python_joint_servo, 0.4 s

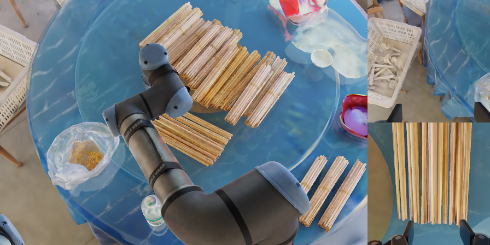R joints -50 -121 -83 -67 90 148, 606 -60 91, 0 -1 -100, -95 32 -1, 61. L joints -44 -52 -111 -85 70 42, 374 455 405, 49 3 -87, 0 -100 -3, 88. Camera 61 -241 1223, 41 8 -91, 19 -98 0
right.servo_j([-0.881, -2.110, -1.441, -1.163, 1.564, 2.592])
right.gripper.move(0.061)
left.servo_j([-0.760, -0.912, -1.931, -1.475, 1.224, 0.738])
left.gripper.move(0.088)

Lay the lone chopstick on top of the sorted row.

right.servo_j([-0.884, -2.085, -1.407, -1.217, 1.570, 2.588])
right.gripper.move(0.088)
